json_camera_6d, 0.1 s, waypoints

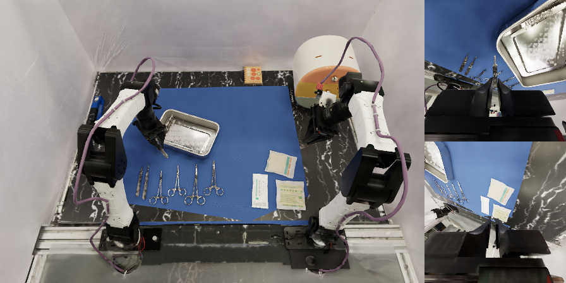R 316 -9 893, -40 33 86, 91 19 36, 13. L -195 12 984, 1 55 83, 80 -50 32, 10. Camera 944, -2 -50 -86
{"right": {"position": [0.316, -0.009, 0.893], "rotation": [0.047, -0.926, 0.375, 0.914, 0.191, 0.357], "gripper": 0.013}, "left": {"position": [-0.195, 0.012, 0.984], "rotation": [-0.597, -0.665, 0.449, 0.802, -0.503, 0.322], "gripper": 0.010}}

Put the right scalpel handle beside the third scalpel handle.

{"right": {"position": [0.316, -0.009, 0.893], "rotation": [0.050, -0.929, 0.368, 0.916, 0.189, 0.355], "gripper": 0.012}, "left": {"position": [-0.275, 0.081, 0.959], "rotation": [-0.173, -0.844, 0.507, 0.985, -0.157, 0.074], "gripper": 0.000}}
